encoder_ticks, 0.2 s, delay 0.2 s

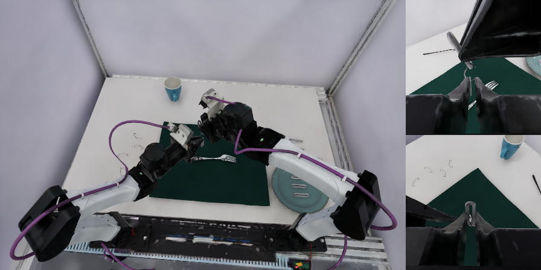R joints 47 83 71 -11 1 0, 303 27 268, 63 67 -39, 73 -68 0, 12. L joints -43 68 27 40 0 1, 284 39 219, 73 -68 -2, -68 -73 0, 10. Camera -162 28 930, 55 0 -84, 1 -100 1
2585,2994,2852,1925,2064,2051,12,1555,2821,2358,2503,2043,2054,10

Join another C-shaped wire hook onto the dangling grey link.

2585,2994,2854,1918,2064,2051,5,1614,2702,2388,2255,2161,2137,9
